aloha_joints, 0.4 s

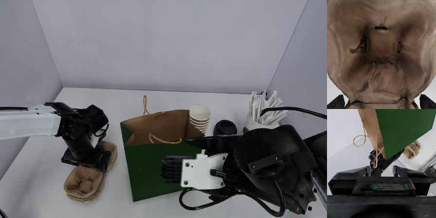R joints 92 75 79 -43 41 -35, 98 -44 346, 62 62 -48, -63 4 -77, 42. L joints -35 89 57 -51 -2 -23, 236 240 81, 11 -3 -99, -22 -98 0, 91. Camera -149 14 676, 75 -1 -66, 2 -100 3
[-0.616, 1.562, 1.003, -0.899, -0.044, -0.403, 0.99, 1.604, 1.304, 1.385, -0.743, 0.715, -0.602, 0.46]

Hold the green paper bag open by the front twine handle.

[-0.616, 1.560, 1.005, -0.885, -0.044, -0.394, 1.00, 1.604, 1.304, 1.386, -0.743, 0.715, -0.602, 0.45]
